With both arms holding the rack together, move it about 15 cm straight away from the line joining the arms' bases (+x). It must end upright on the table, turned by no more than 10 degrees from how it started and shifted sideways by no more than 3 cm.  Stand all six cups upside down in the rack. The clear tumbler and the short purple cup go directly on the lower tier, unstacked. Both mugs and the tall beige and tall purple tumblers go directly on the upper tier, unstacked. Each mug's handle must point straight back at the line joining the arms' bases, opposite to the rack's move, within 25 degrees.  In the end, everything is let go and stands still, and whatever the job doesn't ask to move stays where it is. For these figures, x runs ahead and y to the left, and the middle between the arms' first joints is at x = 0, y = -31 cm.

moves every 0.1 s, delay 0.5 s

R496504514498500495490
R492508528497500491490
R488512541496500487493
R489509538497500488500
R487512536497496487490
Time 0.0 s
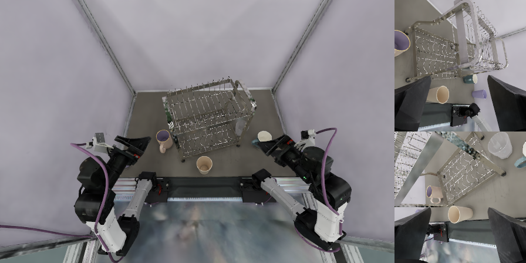C561 R566657315472542586572569490092 L441638315523523594559419505092

R485514532498493486490
R487514527498492488493
R493521529496493486490
R502526530495495485490
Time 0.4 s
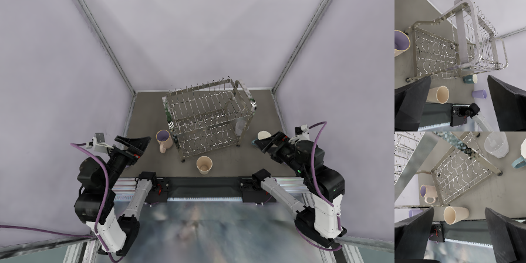C561 R564660320475549583577563486083 L441638315523523594559419505092

R505527527495495485493
R509529524494494486489
R514528523494493487490
R521531523494494487493
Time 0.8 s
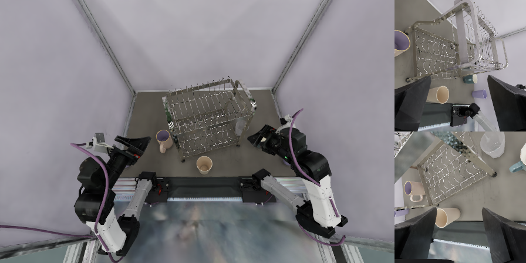C561 R560665327476557579584553487073 L441638315523523594559419505092

R516523519496493489500
R516521521496492491490
R519518525496492492490
R527521529495494492493
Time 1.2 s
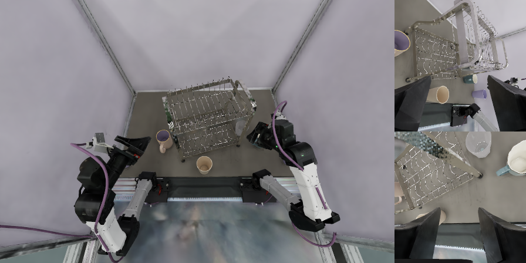C561 R563676335485569571591537483058 L441638315523523594559419505092

R521518525496494493500
R517518527496491495500
R516517530497490496500
R519519535496490496500
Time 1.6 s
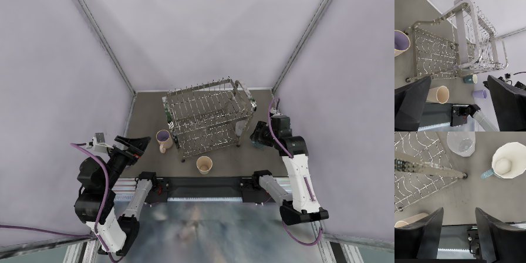C561 R570684340492576564595525482049 L441638315523523594559419506092

R516514530498492497500
R510514534498489497500
R505512538499487497500
R504511544499485497500
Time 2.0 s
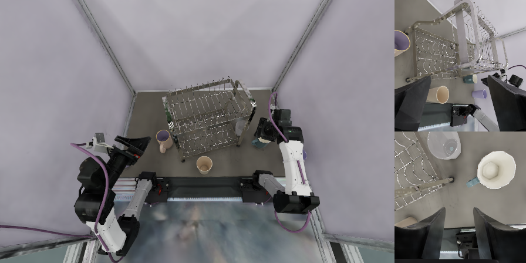C561 R577691347496583556597518481045 L441638315523523594559419506092

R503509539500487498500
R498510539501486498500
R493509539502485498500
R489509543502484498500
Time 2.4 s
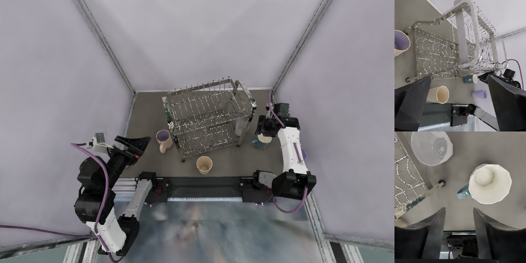C561 R582700354494588546598514486045 L441638315523523594559419506092

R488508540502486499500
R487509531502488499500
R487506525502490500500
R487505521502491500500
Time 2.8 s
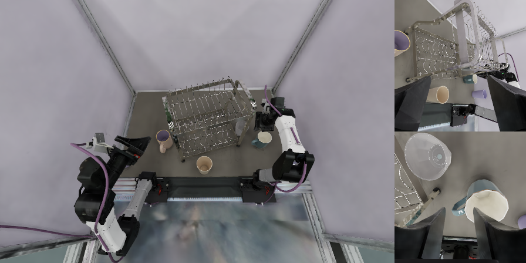C561 R583706364491592539599511496045 L441638315523523594559419506092

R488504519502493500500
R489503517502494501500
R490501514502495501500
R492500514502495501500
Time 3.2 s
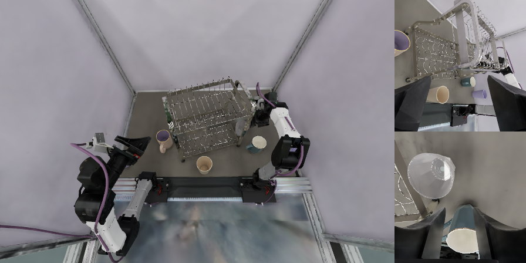C561 R581712374488593535599510507045 L441638315523523594559419506092

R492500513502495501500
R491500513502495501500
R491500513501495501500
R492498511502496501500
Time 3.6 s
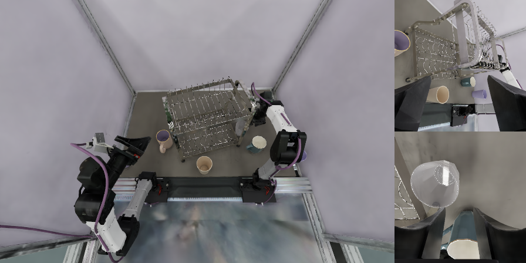C561 R578715377487594532599510513045 L441638315523523594559419506092

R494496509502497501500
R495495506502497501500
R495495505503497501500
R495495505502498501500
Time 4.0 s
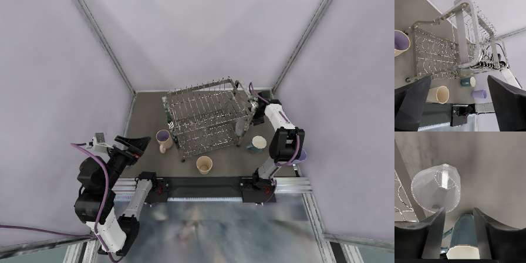C561 R577717379486594531598509515045 L441638315523523594559419506092

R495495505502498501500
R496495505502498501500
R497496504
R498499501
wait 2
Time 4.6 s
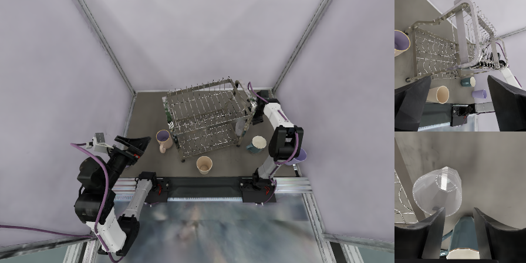C561 R576717381486594531598509517045 L441638315523523594559419506092

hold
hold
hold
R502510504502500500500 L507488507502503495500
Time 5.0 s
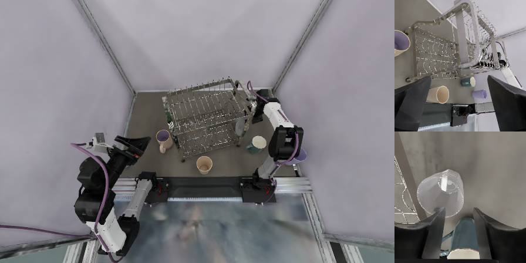C561 R575716382485593532598510518045 L441638315523523594559419506092

R503518509505500500500 L514476514504507490500
R503525512506500500500 L518468519506509488500
R503531503502500500500 L522461526507511486500
R503531498499501500500 L525458528507512485500
R503531492497501500500 L527455528508513484500
R503523492497501500500 L525455531507513484500
R503516494 L522455532507511484500
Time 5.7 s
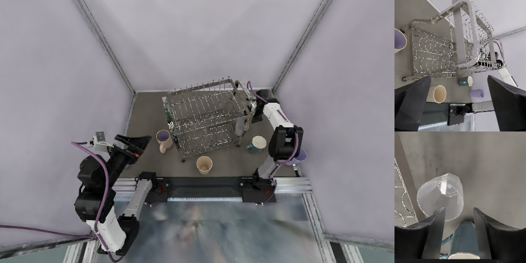C561 R575718384484592535598509519045 L443637316526523594556417505092

R504510496 L521455531508510485500
R504507496 L516459522508508488500
R503507495 L518458520508507488500
R503506495 L518456521508506487500
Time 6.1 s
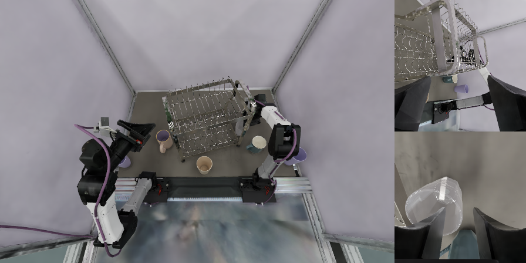C561 R575726383484593534598510520045 L449630326538519590544410500092

R503506495 L521454524508507486500
R503506494 L517461521507505488500
R502505495498501500460 L521461516507506487500
R502502497498501500460 L529459506508509486500
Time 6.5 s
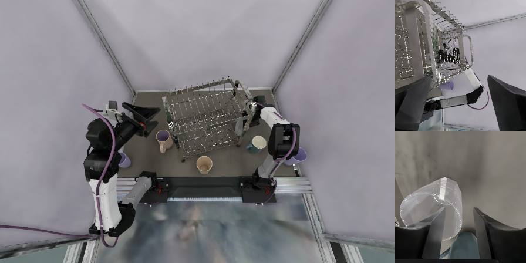C561 R575728383484593534598510520045 L455623337548516586532405499092

R502500499499501500468 L534453499509511485500
R502500499499501500494 L537456499508511485500
R502500499499501500494 L537462501507511485500
R502500499499501500494 L539468501506511485500
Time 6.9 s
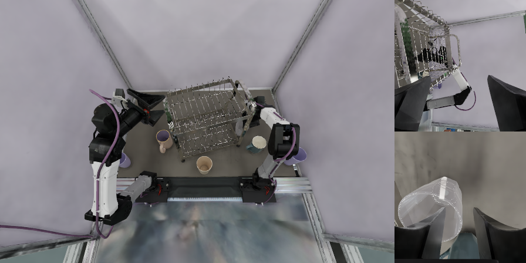C561 R575730382484593533598510520039 L462618347556512582522402499092

L524471499506507488500
L522486501503505492500
L521496500501505494500
L529507500498507496500
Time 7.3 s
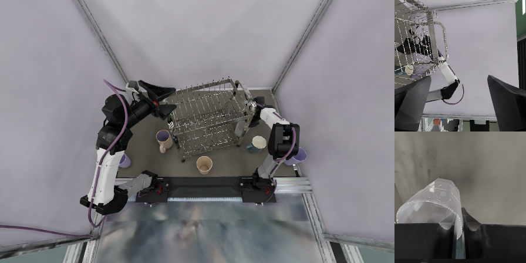C561 R575730382484593533598510520006 L473613349567507574512401497092

L526511503497506497500
R498489497499500501494 L520509504498503498500
R495478496498500503494 L513503501500502497500
R498464498503502505494 L507494497503501496500
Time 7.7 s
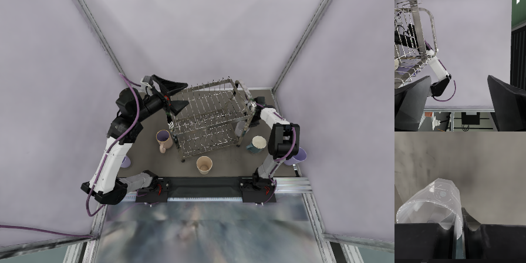C561 R575730382484593533598510519006 L485611352575502566504400499092

R501452504509504507494 L502491497504500496500
R502449505513506508494 L500490498504499497500
R503441505516507509494 L499490499504499497500
R501436507519507509494 L499491498503499498500
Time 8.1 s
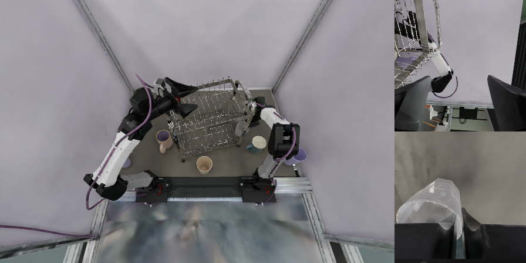C561 R575730381484593532598510519006 L494617352580506559504400505092

R501435507519507510494 L499491498503499498500
R499448506516504508494 L499492498503499498500
R499448506516504508494 L498493499503499498500
R499447505516505509494 L498494499
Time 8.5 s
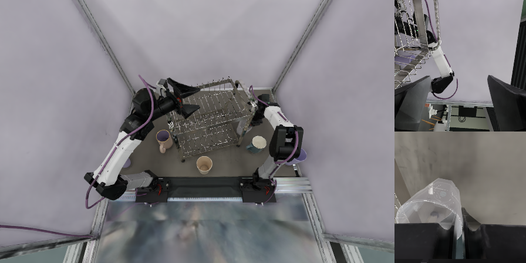C561 R577723380482593532598514515006 L496618352582506558503400505092

R500441505518506510494 L498497499
R499446505517505508494 L498499498
R498443505518505508494 L499500498
R497442505518505509494 L499500498
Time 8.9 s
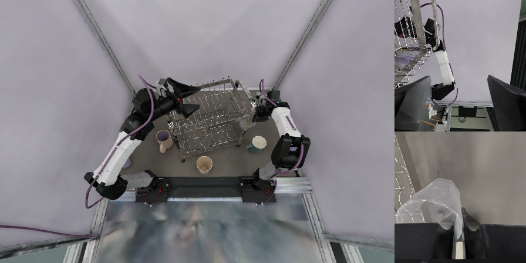C561 R580708381480586547598518509006 L496617352581504558502400504092

R500437505519506510494 L499500498
R499444505517505508494
R497441504518504507494
R495441502518504508494
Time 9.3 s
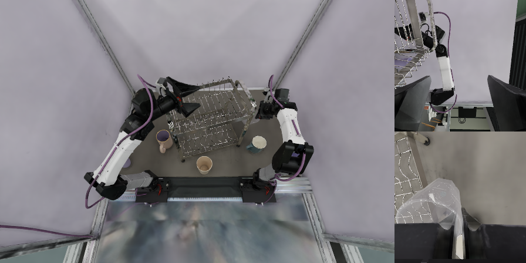C561 R582698382479579557597523504006 L496615352581502559501400502092

R497436502520506509494 L501502500
R497443502518505507494 L501502500
R496439502520504507494
R496436503521504507494 L500502501
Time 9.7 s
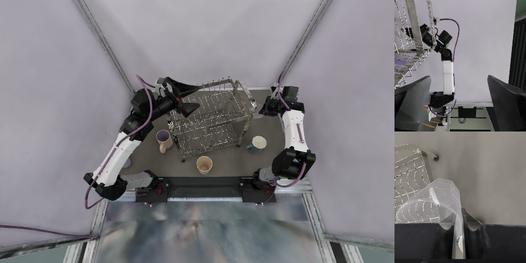C561 R584686382479571567596529500006 L495615352581501559501400502092

R498430503522506507494
R498436504521504505494
R496433503523504505494
R495432502524504506494
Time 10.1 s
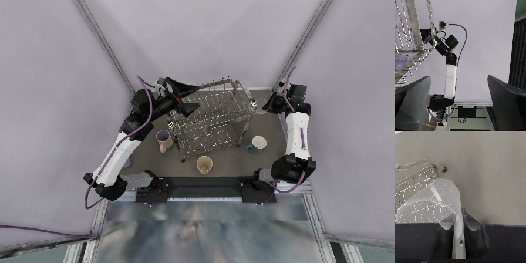C561 R585676382480563575593535496006 L495615351581501559501400502092

R496427501525506506494
R496432502523504504494
R494429501525504504494
R494428499525504504494
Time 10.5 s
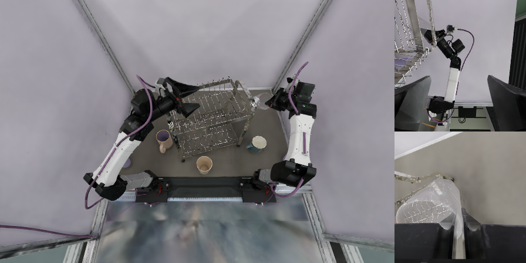C561 R586664382482555582591541493006 L495615352581502559501400502092

R493425498526505505494
R494431498524504503494
R490428495526503502494
R487428492527503502494
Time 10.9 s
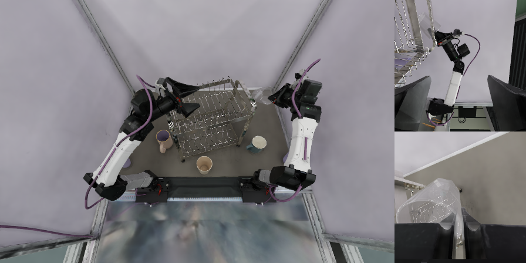C561 R586655382484545588588547492006 L495615352581502559501400502092

R484424490528503503494
R485430490526502502494
R477434487526500503494
R471439484526497503494
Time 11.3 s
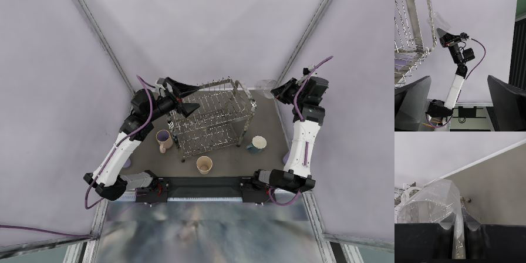C561 R585643382486533593584553494006 L495615352581502559501400502092

R462441481526495504494
R470451483523496504494
R470457483521495505494
R469463484520494506494
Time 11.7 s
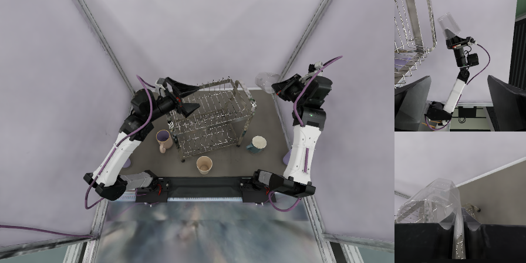C561 R581631380487519597582558500006 L495615352581502559501400502092

R461465483521492507494
R471467485519494506494
R472464483520494506494
R472462481521494507494
